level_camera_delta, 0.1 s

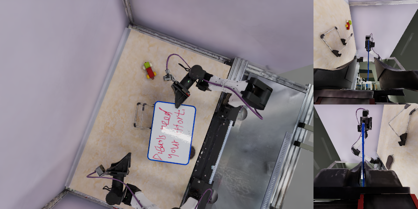R 102 874 32, -66 0 -75, -1 100 1, 5. L -148 890 -228, 9 1 100, 1 -100 1, 60. Camera 1126, 0 100 4, 100 0 0

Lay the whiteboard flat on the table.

R532510482498504498495 L503500501500502501500
